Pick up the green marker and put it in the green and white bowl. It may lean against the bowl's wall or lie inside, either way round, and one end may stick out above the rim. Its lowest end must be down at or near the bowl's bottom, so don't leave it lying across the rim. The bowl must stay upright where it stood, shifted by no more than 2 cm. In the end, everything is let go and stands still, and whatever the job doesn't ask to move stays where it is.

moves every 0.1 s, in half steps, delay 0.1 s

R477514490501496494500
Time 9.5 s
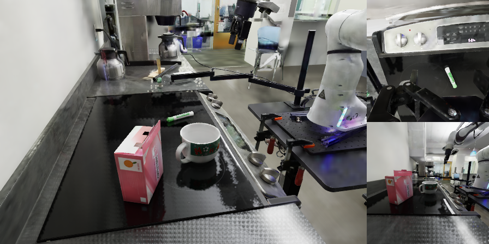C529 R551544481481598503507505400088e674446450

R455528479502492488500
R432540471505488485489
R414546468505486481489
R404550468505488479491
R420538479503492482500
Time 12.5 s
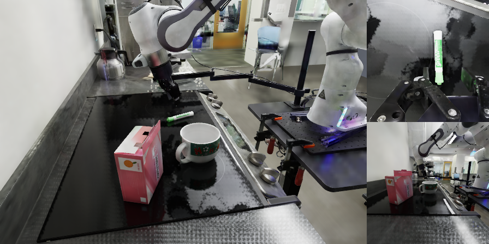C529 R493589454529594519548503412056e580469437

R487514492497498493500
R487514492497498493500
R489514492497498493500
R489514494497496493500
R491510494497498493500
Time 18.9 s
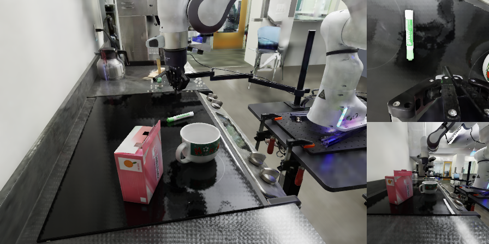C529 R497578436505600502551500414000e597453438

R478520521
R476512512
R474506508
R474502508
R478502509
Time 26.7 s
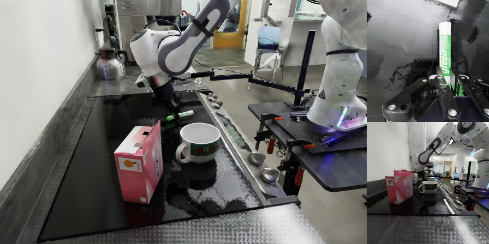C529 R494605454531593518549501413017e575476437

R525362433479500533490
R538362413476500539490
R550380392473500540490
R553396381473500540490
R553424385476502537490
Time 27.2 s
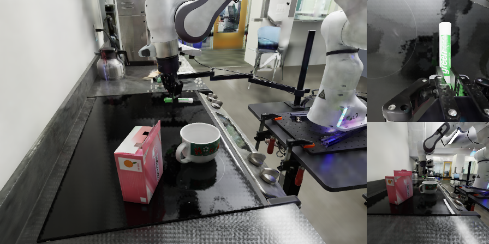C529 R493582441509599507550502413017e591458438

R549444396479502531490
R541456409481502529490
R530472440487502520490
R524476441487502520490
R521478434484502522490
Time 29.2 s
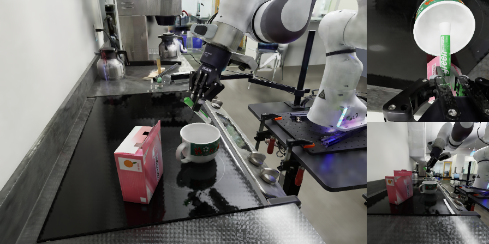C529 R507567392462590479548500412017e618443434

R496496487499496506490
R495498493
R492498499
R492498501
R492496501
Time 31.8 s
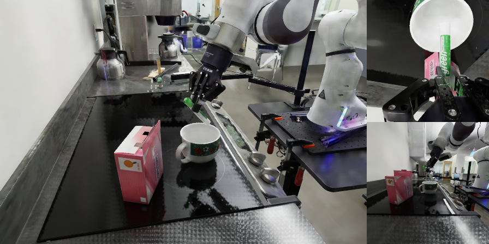C529 R507567390459588478549501413017e617444433

R498578500
R492584501
R488580502
R485568504
R485554504
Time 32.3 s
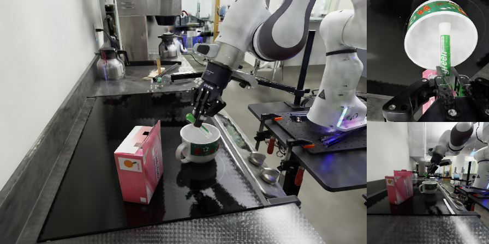C529 R508580390461589477549499413017e609448431

R485542504
R487528504
R489520502
R491516503
R491514503
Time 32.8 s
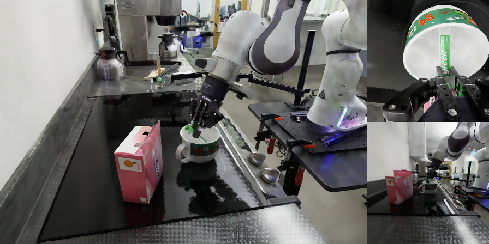C529 R508588390461589477549499413017e601452432

R491514503
R491516503
R491512503
R493508503
R493502503
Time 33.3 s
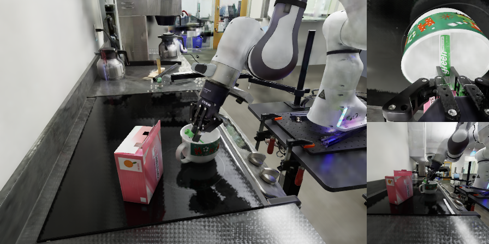C529 R507591390461589477549499413017e598454432

R493496503499500506520
R493494505499500506520
R493494505501500504520
R495496505501500504513
hold
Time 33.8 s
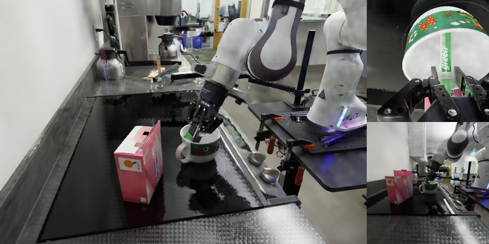C529 R507591390460589477549499413033e597454434

hold
hold
R504502501
R504502503
hold
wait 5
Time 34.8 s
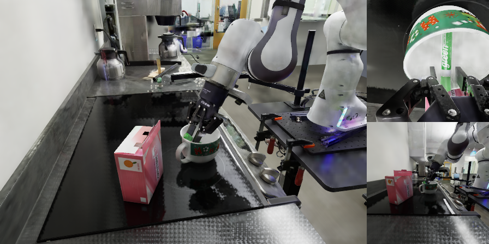C529 R506591390459588477549500413037e596454434

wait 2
R511470506
R522444512
R534404518500500500510
R547374522500500498510
R551360522499502496540
R553358523499504496540
R548396516499504496540
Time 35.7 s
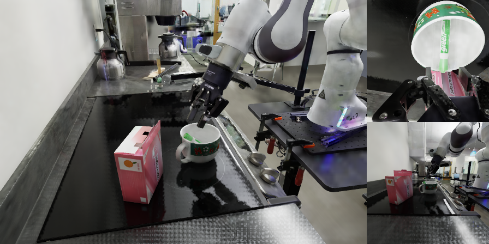C529 R509577393458588477551502414053e610447434

R541436511499504496530
R532472505497504493521
R522492501497504493512
R514498498497506493500
R511498496497506493500
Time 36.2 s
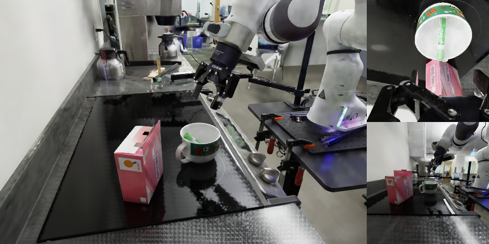C529 R513566395457588478551503414088e624442435

R507494493497504495500
R505492495
R502492498
R500494500
hold
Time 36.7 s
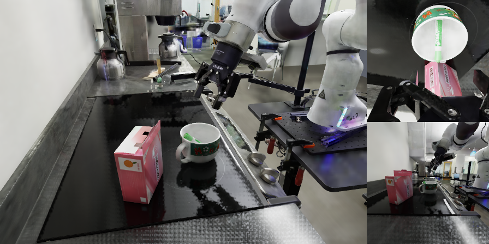C529 R514566394459589478549501413088e625442435

hold
hold
hold
hold
hold
hold
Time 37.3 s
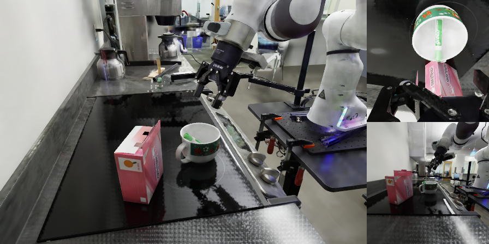C529 R514566394459589478548500412088e625442435

hold
hold
hold
hold
hold
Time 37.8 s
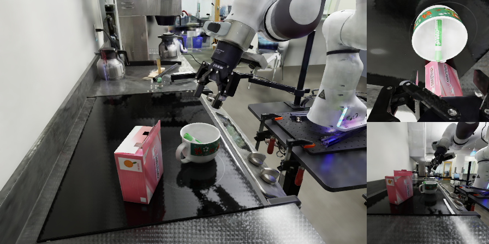C529 R514566394459589478548500412088e625442435

hold
hold
hold
hold
hold
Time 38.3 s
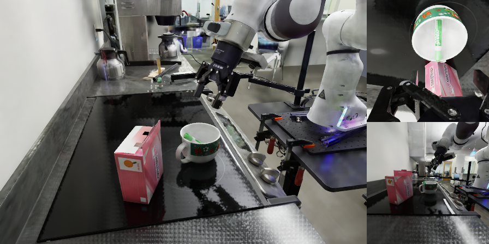C529 R514566394459589478548500412088e625442435

done
